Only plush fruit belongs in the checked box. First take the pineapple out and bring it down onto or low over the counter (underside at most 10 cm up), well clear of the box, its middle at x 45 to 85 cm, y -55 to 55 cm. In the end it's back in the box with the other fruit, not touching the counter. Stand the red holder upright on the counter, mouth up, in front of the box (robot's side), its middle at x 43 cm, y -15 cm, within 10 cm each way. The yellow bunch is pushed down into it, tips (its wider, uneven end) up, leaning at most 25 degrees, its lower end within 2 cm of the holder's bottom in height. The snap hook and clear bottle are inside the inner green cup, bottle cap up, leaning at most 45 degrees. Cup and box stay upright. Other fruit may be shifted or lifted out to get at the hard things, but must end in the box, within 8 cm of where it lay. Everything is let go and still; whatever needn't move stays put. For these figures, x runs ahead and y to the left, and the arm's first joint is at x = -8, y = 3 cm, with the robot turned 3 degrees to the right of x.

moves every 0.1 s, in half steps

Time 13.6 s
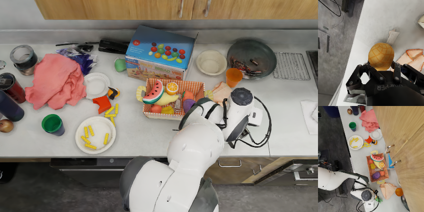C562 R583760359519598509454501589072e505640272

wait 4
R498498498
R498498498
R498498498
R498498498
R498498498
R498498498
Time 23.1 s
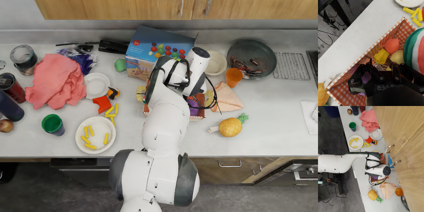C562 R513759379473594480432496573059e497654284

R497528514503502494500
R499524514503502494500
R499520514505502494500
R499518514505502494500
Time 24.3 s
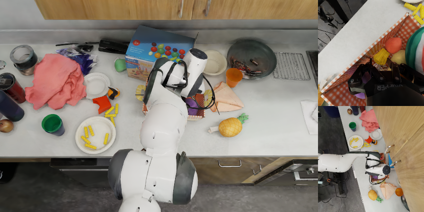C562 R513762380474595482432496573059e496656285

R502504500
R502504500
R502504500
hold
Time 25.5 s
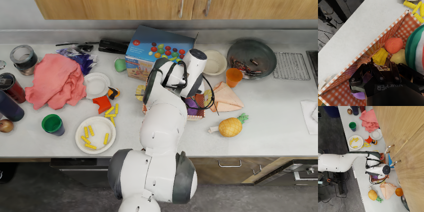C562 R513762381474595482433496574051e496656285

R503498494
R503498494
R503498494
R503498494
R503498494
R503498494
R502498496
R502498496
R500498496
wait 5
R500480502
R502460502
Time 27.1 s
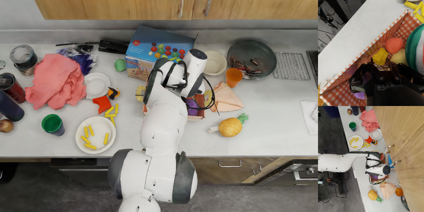C562 R513762380475595481432497574051e496656285

R504430500504500496490
R506402499507500495490
R501370486513502487490
R497350470518502482490
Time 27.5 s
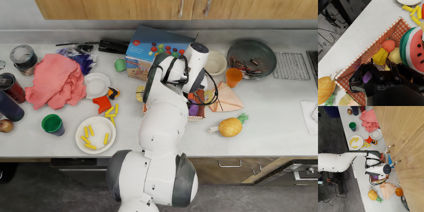C562 R516752381479596483432498573051e495651282

R468358438518502482490
R442376416516504484490
R420422403511504493490
R412460398508504499490
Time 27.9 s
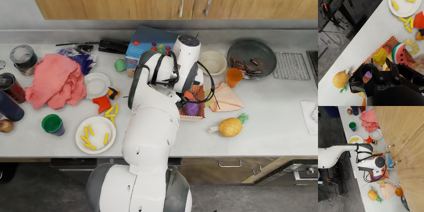C562 R510735373487598487432501573051e489635270

R413488404506504505490
R419500409503506506490
R420500415503506506490
R420496421505506507490
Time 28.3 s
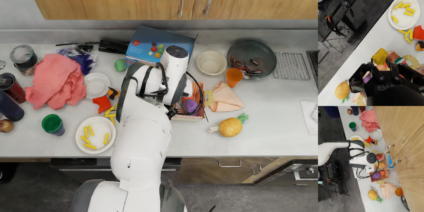C562 R499736361485598485433501574051e486627261

R416496423505506507490
R411496424507506509490
R411498426507506509490
R415512433507506509490
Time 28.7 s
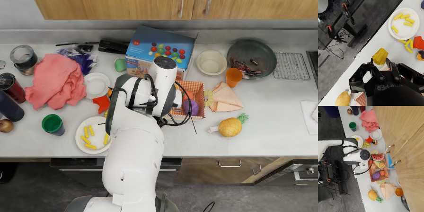C562 R489737351483597483434502575051e484623254

R416526439505508511490
R417538447505508513490
R424552458505508513490
R431562469505508511490
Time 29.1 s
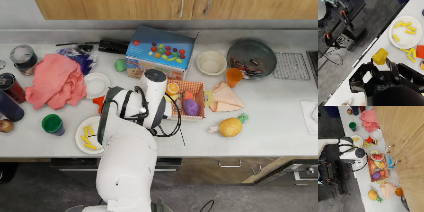C562 R479744343480596481435501576051e483622251

R438568477505508511490
R455548489507508509490
R462550496507508507490
R468546501507506507490
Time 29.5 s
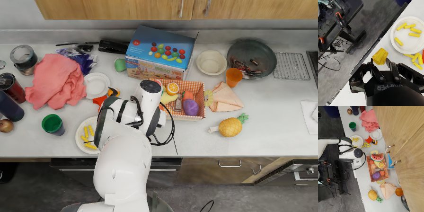C562 R473753339477595481436500577051e482623253

R470544503507506507490
R472540503507504507490
R475530505507504507490
R479524508507502507490
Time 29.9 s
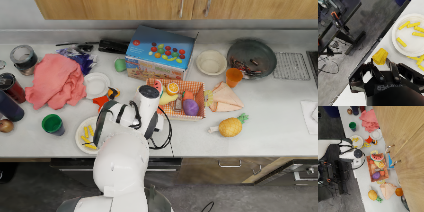C562 R471760338476595480438501578051e481624256

R485520510510502505490
R487518511510502505490
R487518511510502505490
R487518509510500505490
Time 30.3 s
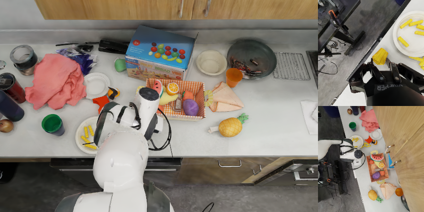C562 R471763338476595480438501578051e480626258

R487516509510500505490
R487512509510500505490
R489506509510502505490
R489502509510502505490
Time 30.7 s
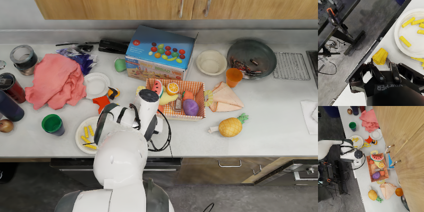C562 R471765338476595480437500578051e480626259

R489498509510502505490
R489496509508502505490
R489496509508502505490
R489496509508502505490
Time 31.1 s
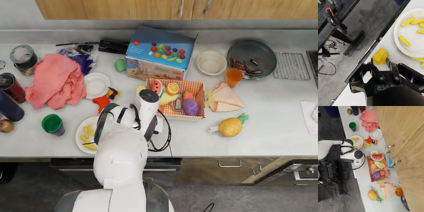C562 R470766339475595481438499578051e480627259

R491496507508500505490
R494496503506500503490
R496496500
R498496498
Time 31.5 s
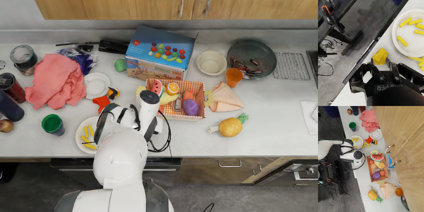C562 R469766340474595484438496578051e480626259

R498496496
R498496496
R498496496
R500496498
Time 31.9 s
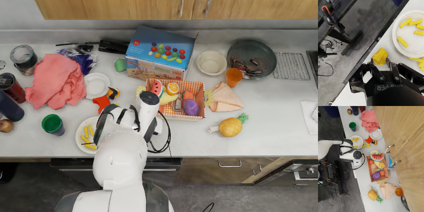C562 R469766339474595484438496578051e480626259

R500496500
hold
hold
hold
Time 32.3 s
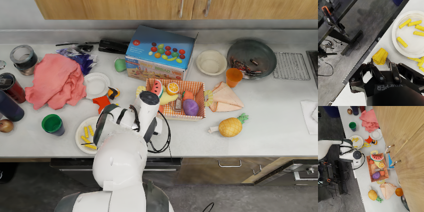C562 R469765340474595484438496578051e480626258

hold
R502500500500500500517
R502500500500500500517
R502500500500500500517
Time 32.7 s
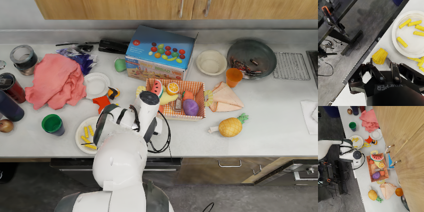C562 R469765340474595484438496578061e480626258

R502500500500500500512
hold
hold
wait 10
R511464507
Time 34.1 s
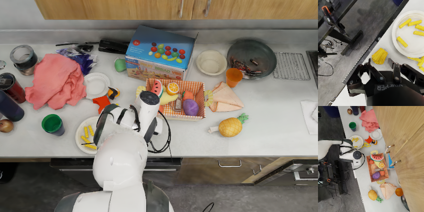C562 R469765340474595484438496578068e480625258

R523428514500498498500
R544404525503484494500
R559390530505470488500
R569398535510458485500
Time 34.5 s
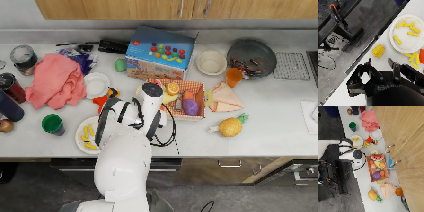C562 R475753343477596486432494573068e482623253

R573414536510452483500
R573428536510450483500
R575434536508448481500
R576440540508448481500
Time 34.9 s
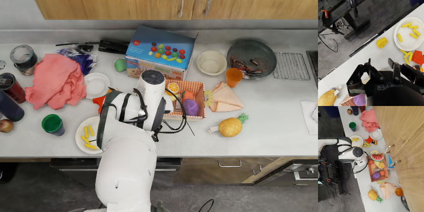C562 R485742348488599490416495554068e483621249

R576442544510448479500
R573452550510448479500
R573462554510448479500
R570478562510448479500
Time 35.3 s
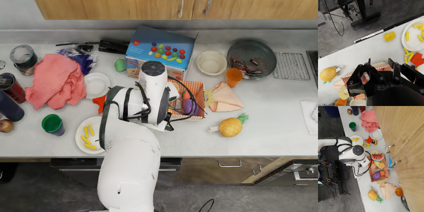C562 R495734354498600495405500530068e484620249

R569490570512448479500
R566508581512450479500
R565524591512448479500
R560536595512452479500
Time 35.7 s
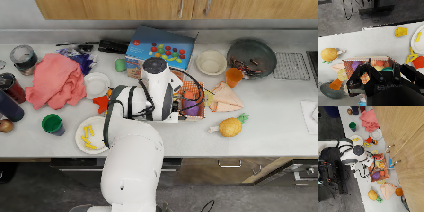C562 R503733363506600503400506506068e485621251

R555542590510456479500
R546540581508462481500
R532530562505474486500
R526524555503478488500
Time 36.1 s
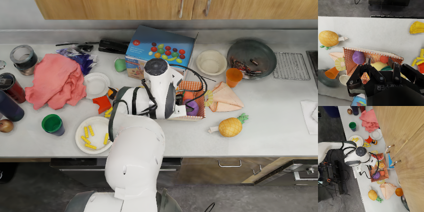C562 R508738371512599509401512490068e485625257

R525518551503480488500
R525516549503482490500
R521516546503484490500
R520518542503486490500
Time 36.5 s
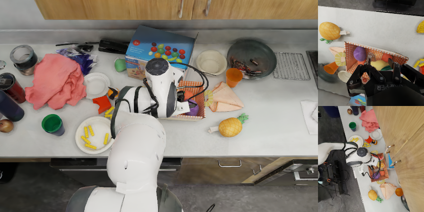C562 R511739375513598512403515483068e485626259

R518518540503486492500
R516518540503486492500
R516518540503486492500
R514516536503490492500
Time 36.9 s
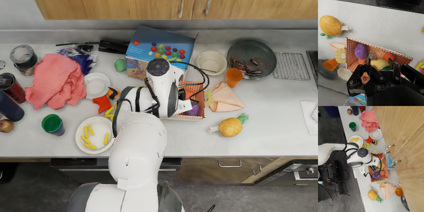C562 R512740377515598514404518478068e485627261

R511514531501492494500
R507514525501494494500
R505512525500496496500
R504510523
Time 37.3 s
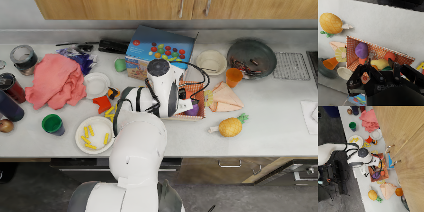C562 R513740378515598515404518477068e485628262

R504510523
R504510519
R505508515
R503506508
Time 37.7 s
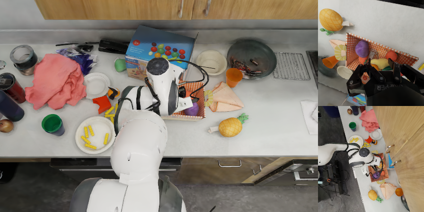C562 R513742381516598515405520475068e486629263

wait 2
R498496498
R498496496
R498496496
R499498494
R499498494
R499498494
R499498494
R499498494
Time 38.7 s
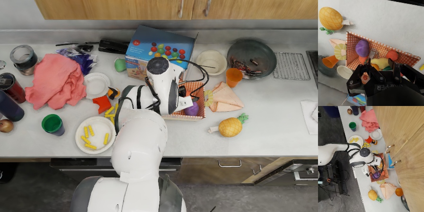C562 R514742381516597515405520475068e486630264

R498514496500500500460
R500530498500500500460
R500546500500500500460
R502560504500500500466
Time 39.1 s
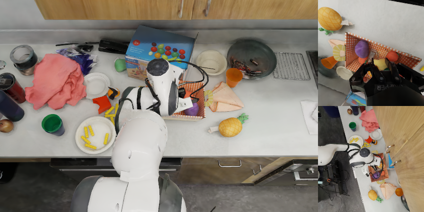C562 R514744381516597515405520475042e486631265

R503570508500500500475
R505570511500500500485
R505556511500500500494
R505548511
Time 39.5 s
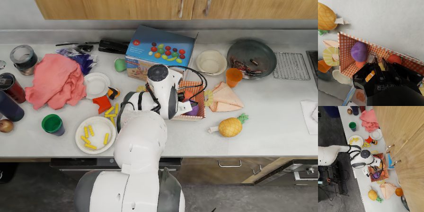C562 R514753381517597514405520475023e486633268

R505538513
R505534515
R505532515
R505530515
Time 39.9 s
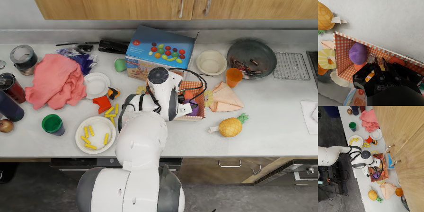C562 R515757381517597514405521475023e486635270

R504528517
R504528517
R504528519
R502522518
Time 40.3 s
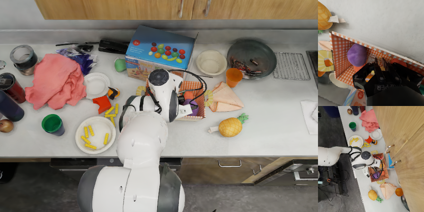C562 R515759381517597514406521475023e486636271

R502518518
R500514516
R500510516
R501510514
R501510514
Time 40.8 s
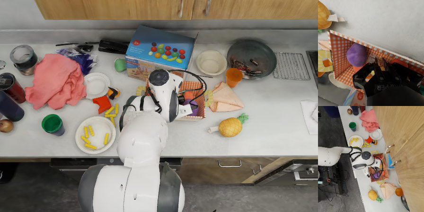C562 R515760382517597514406521475023e486637272

R501510512
R499508510
R499506506
R500504502
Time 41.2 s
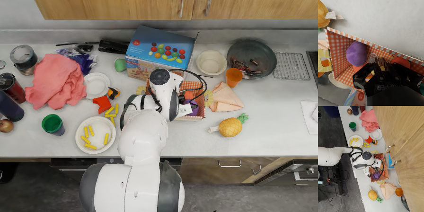C562 R515761383517597515405520476023e486638273

R498504498
R498504498
R498504498
R498504498
R498504498
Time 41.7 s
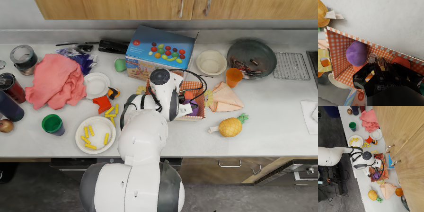C562 R515761384517597515405520475023e486638273

R498502498
R498502498
R498502498
R498502498
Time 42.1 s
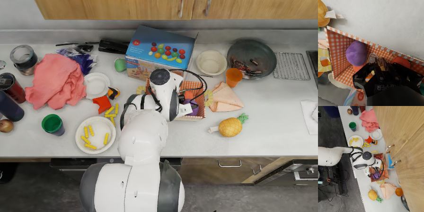C562 R515761384517597515405520475023e486638273

R498502498500500500478
R498502498500500500478
R498504496500500500480
R497506494500500500489
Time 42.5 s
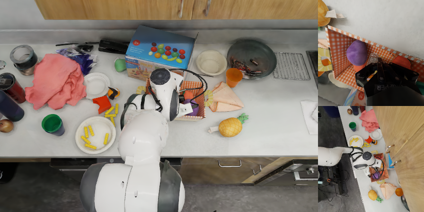C562 R516760384517597515405520475002e486638273

R497506494
R497506494
R497506494
R497504494
R497504494
R497506494
R497504494
R497504494
R497504494
R497504494
R497504494
R497504494
R497504494
R497504494
R497504494
R497504494
R497504494
R497504494
R497504494
R497504494
R497490494
R497474494
R492440483
R487406472
R484372460
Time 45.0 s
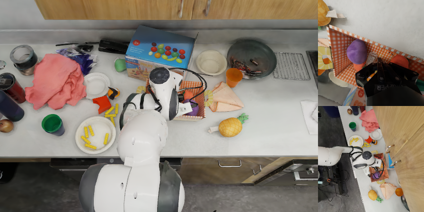C562 R514758384516597516405520475002e486637272

R484346446
R484334438
R494370443
R496374441
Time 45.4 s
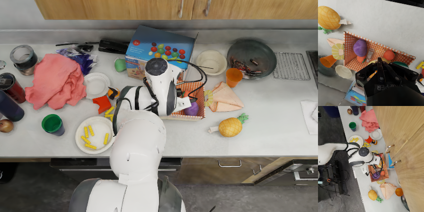C562 R511740380514598516405518474002e485629262

R503414450
R508440459
R513460467
R515472473498502496498
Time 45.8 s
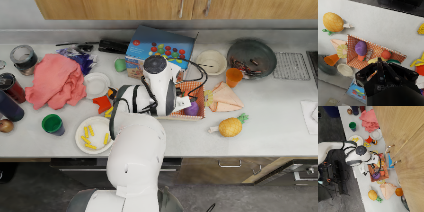C562 R509734377514598516405518474002e485625257

R516474478499504494498
R516470480499502494498
R512470483
R505476486
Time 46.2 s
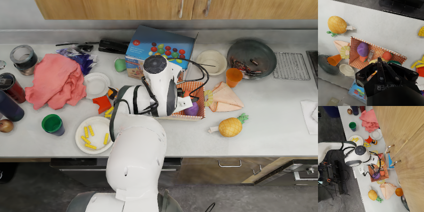C562 R511732375516597515406520474002e485624256

R501486492
R498496496
R500504500
R500508502
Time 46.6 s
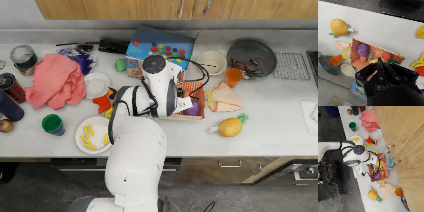C562 R511730374517597515405520475002e485623254

R502506504
R501504506
R501502508
R501502508
R501502508
R501502508
R501502508
R482500484500508502499
R464498462497516506499
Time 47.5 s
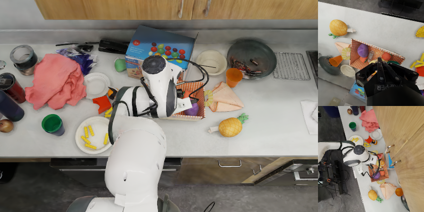C562 R511731373517598515405520477002e485623254

R444496438495522508499
R450492436493518505499
R443486426493520507499
R440482419493524507499
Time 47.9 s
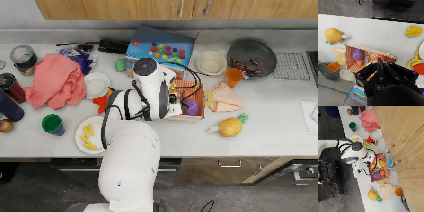C562 R503732368515598511402517486002e484621251

R433484411491528509499
R446486424493520507499
R435488433493522509499
R424490442491524509499
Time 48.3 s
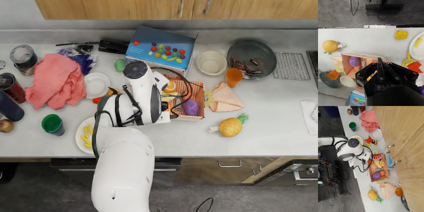C562 R495731360514599506401514497002e483619246

R409492446491528511499
R422492458493522509499
R417494467493522511499
R414494477493524511499
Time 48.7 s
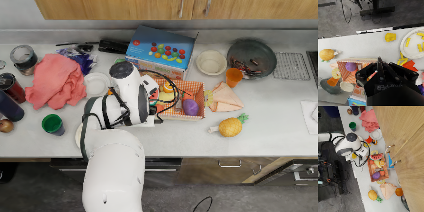C562 R484731356512599502401512508002e481619245

R403496482491526513499
R419492489493522511499
R416494497491522511499
R411498503491524511499
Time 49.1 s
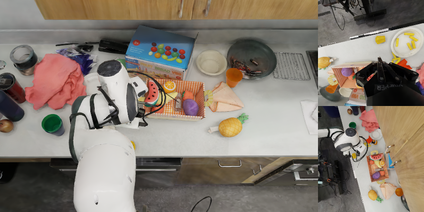C562 R472730355508600498402508519002e479619245

R401502506489526513499
R419504506491520511499
R415504507491522511499
R411504507489524511499
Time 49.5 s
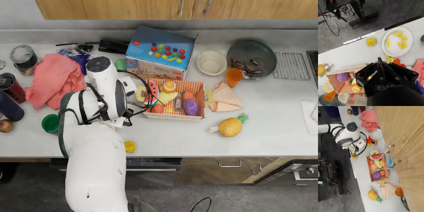C562 R460731356504600495404505529002e476621248

R399502506489528511499
R417500505489522509499
R413500507489522509499
R411500507489524511499
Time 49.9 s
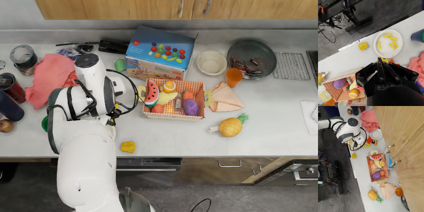C562 R449732356501600492408504540002e473623252

R399502508489526513499
R417500505491520511499
R413502507491520511499
R409502507489524511499
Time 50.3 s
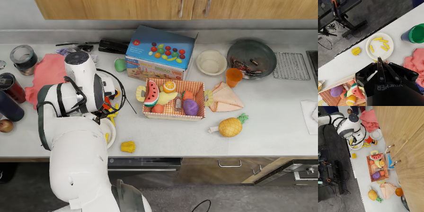C562 R437732357496599490413502549002e470625255

R399500506487526513499
R417500505489522511499
R413500507489522511499
R409502507489524511499
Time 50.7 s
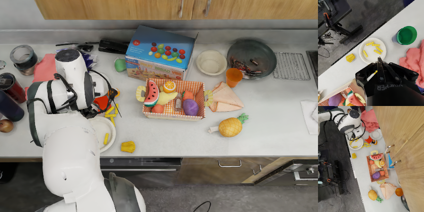C562 R425733358491599487419501559002e467628258

R397500507489526513499
R415500505489520511499
R413500505489520511499
R409500505489524511499
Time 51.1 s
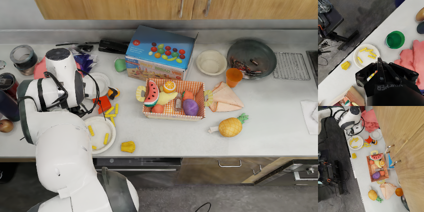C562 R413734359487598486426500567002e463631261

R403500506489526513499
R415500505489520511499
R423500504489518511499
R431498505489516509499
